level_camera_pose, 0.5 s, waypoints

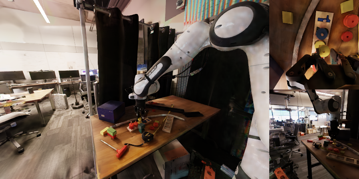R 34 392 627, 0 100 -1, 65 -1 -76, 36. Camera 457, -1 24 97, 100 3 0
R509598407500600499565499424036

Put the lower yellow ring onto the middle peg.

R507599409501600500566500425000
